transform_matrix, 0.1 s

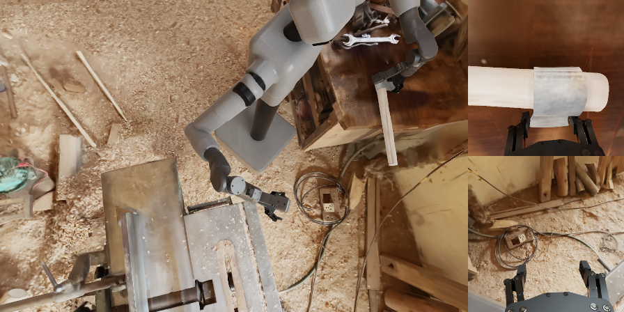R 361 -442 203, 76 27 -59, 36 -93 4, 72. L 424 409 50, 12 16 -98, -78 63 1, 55. Camera 223 -562 1079, -15 17 -97, 75 66 0
right matrix: 0.543 0.361 0.758 0.361 0.242 -0.932 0.271 -0.442 0.804 0.036 -0.593 0.203; gripper: 0.072
left matrix: -0.613 -0.780 0.123 0.424 -0.763 0.625 0.164 0.409 -0.205 0.007 -0.979 0.050; gripper: 0.055

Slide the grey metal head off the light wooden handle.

left matrix: -0.550 -0.830 0.092 0.419 -0.819 0.558 0.134 0.396 -0.163 -0.001 -0.987 0.050; gripper: 0.016
